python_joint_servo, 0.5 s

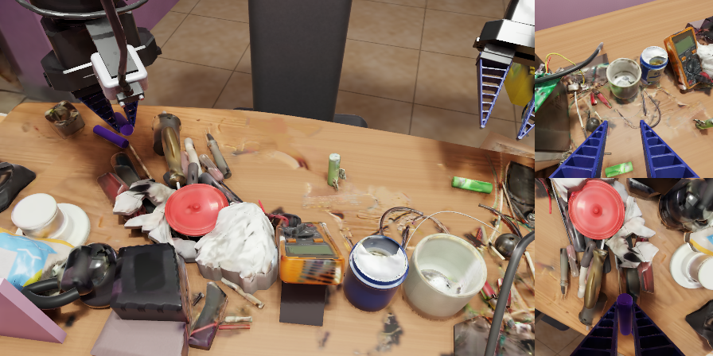R joints -28 -50 32 -116 -50 93 -79, 305 -225 134, 10 7 -99, 62 -79 0, 16. L joints 24 59 -20 -135 0 30 48, 304 229 170, 74 -29 -61, -36 -93 0, 38. Camera 674 4 501, -63 -8 -78, -11 99 -1
right.servo_j([-0.485, -0.874, 0.564, -2.030, -0.873, 1.624, -1.370])
right.gripper.move(0.016)
left.servo_j([0.425, 1.033, -0.354, -2.351, -0.008, 0.522, 0.835])
left.gripper.move(0.038)

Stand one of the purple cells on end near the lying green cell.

right.servo_j([-0.449, -0.818, 0.654, -2.175, -0.754, 1.508, -1.381])
right.gripper.move(0.000)
left.gripper.move(0.039)
